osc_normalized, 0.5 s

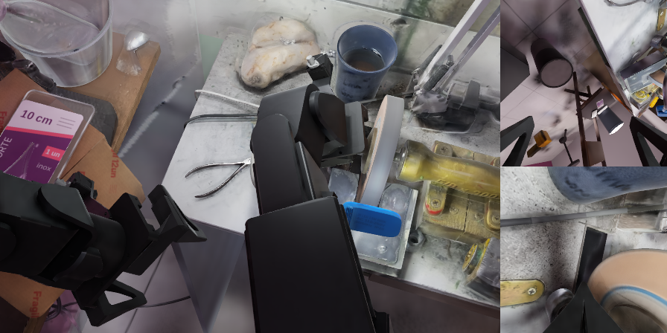R 678 -113 24, 33 -45 -83, 19 -83 52, 0. L 427 48 108, 23 -52 -82, 73 -47 50, 99. Camera 275 -99 723, 43 14 -89, 31 -95 0

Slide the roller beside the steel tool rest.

[-0.030, 0.046, -0.002, 0.072, 0.086, 0.020, 1.00, 0.000, 0.000, 0.000, 0.000, 0.000, 0.000, -0.98]
